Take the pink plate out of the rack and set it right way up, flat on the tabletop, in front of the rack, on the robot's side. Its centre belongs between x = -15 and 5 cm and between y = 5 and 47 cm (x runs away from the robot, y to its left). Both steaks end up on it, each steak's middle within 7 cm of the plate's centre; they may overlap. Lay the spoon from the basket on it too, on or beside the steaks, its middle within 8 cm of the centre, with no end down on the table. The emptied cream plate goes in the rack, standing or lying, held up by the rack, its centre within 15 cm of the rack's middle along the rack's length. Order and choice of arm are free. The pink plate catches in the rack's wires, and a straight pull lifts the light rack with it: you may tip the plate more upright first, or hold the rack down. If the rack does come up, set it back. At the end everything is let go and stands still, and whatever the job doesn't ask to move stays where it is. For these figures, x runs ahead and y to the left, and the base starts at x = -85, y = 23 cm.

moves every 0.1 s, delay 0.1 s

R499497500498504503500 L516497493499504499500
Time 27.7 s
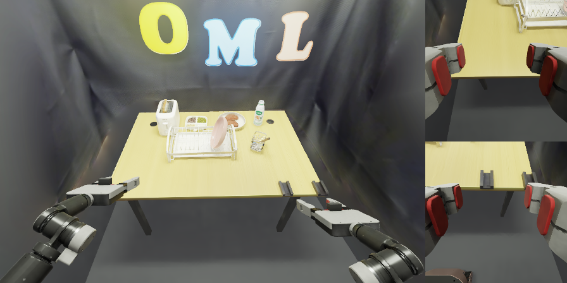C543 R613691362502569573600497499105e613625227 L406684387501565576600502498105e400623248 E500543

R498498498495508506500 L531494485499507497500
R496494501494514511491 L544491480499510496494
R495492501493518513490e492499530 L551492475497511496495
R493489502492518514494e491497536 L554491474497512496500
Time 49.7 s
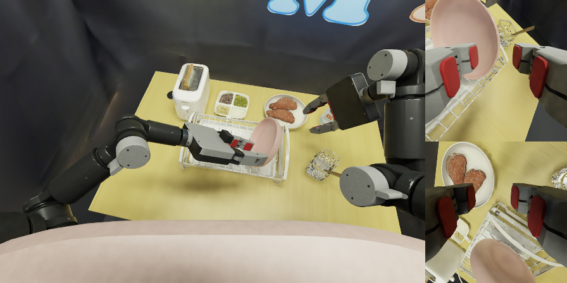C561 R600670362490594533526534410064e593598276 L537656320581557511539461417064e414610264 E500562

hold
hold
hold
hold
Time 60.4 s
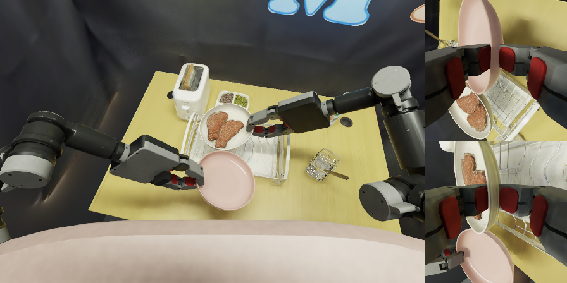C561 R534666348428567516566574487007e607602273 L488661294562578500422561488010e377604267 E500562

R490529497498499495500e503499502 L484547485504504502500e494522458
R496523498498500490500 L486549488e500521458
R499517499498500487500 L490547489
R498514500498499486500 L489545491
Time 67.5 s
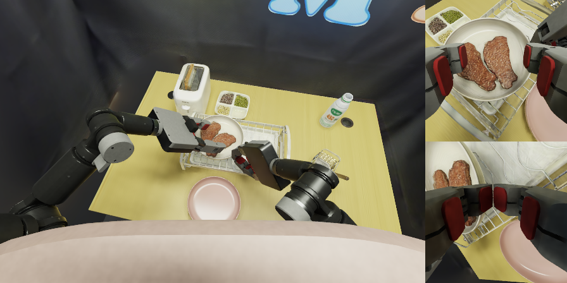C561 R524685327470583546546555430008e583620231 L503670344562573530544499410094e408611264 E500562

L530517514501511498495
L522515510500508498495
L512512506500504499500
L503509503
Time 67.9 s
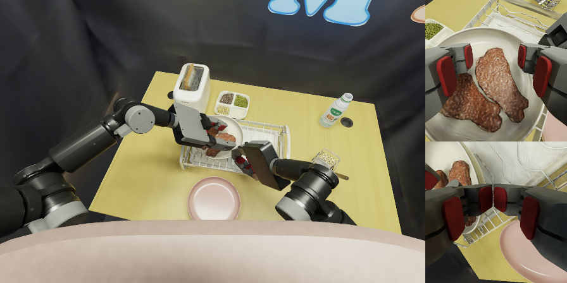C561 R524685327470583546546555430008e583620231 L515678349568570520529499404081e413600276 E500562

L501511500
L501511500
L502509499
L502509497
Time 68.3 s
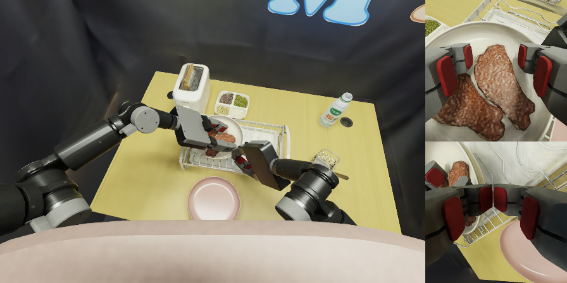C561 R524685327470583546546555430008e583620231 L516682349568570520529499404081e415599277 E500562

L504505492500500500493
L507501488500500500495
L505491490e492507496
L501482495e489503500
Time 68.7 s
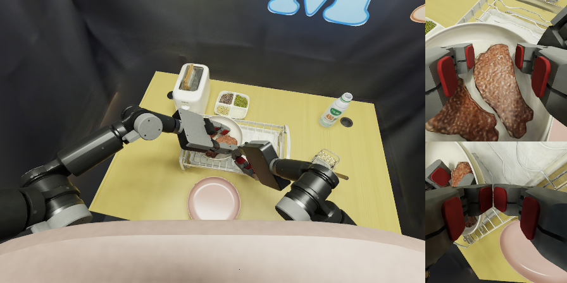C561 R524685327470583546546555430008e583620231 L518682346568570520529500404073e415602275 E500562

L483478496500495501511
L467475495499489502512
L459479491499487503516
L457480491500487503516
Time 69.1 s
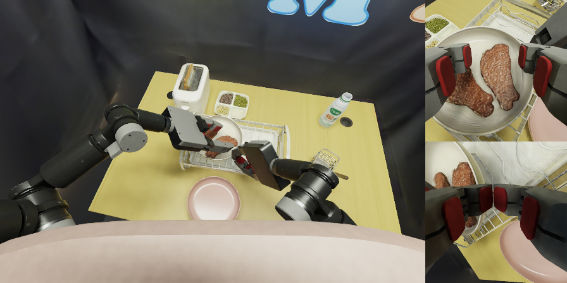C561 R524685327470583546546555430008e583620231 L509672344564572527540499408089e407608269 E500562

L462483492500489502514
L468486493499490502509
L484493496499494501500
L498499499
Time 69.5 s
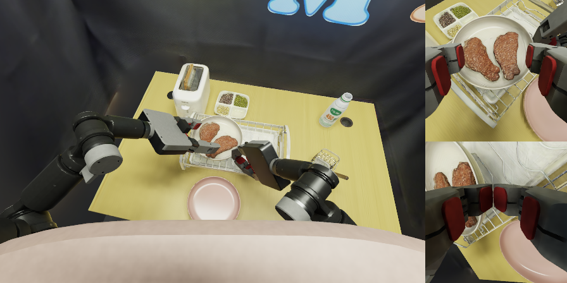C561 R524685327470583546546555430008e583620231 L494665342556574536554500416106e402613261 E500562

hold
hold
hold
R506487496499498499500 L510507502501505497491
R512474492498496498500 L520513503503510493491
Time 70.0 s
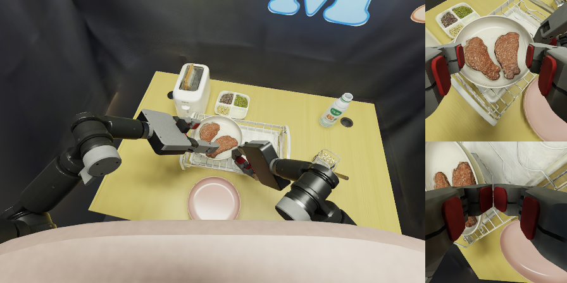C561 R525684327470584546546555430008e584620233 L495666341558573536553500415101e401613261 E500562

R521470504496488496515 L524518505503511491489
R529471515494481494515 L527521507503512491491
R531468522494481493518 L526520507503512491493
R532469521494481492515 L523519506503511492490
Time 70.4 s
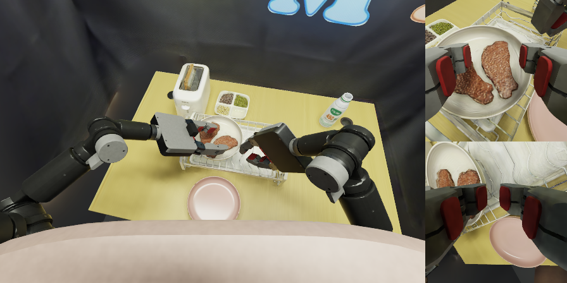C561 R534673328468589532565545438029e585616250 L507673343573563527535499407081e399611264 E500562

R526474518496485494511 L512516505501505496500
R518481513497489496510 L503513503
R509490507498494498500 L501512500
R502497504 L501511500
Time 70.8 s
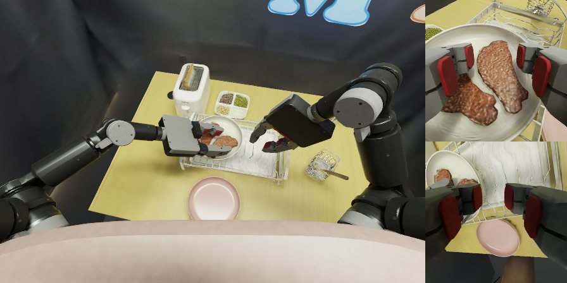C561 R544663334470593519580536451043e589605270 L511680344578559522529498404077e401607271 E500562

L501511500
Re506501501 L501511501
Re506501501 L500506501500500500478
L500501500499500499479
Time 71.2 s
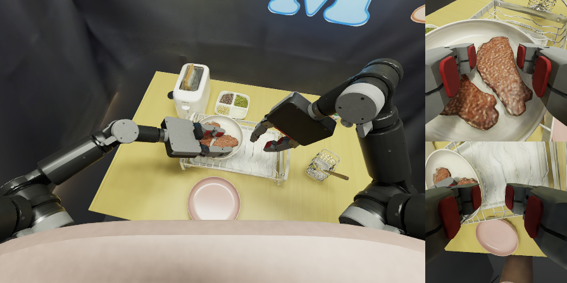C561 R544663334470594518580535451044e590604271 L513683346578558523528500404069e403606272 E500562

hold
L499502499500500500509
L499502499
L500501499499499500508
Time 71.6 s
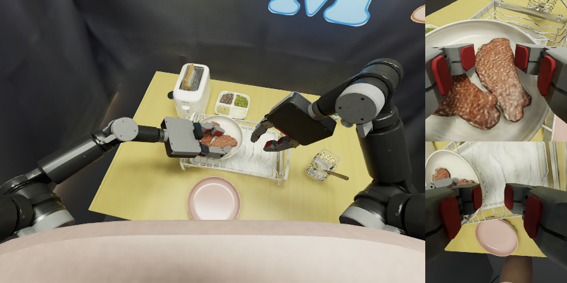C561 R544663334470594518580535451043e590604271 L513683346579557523528500404054e403605272 E500562

hold
L499502499499500500507
hold
L500501500500500501505
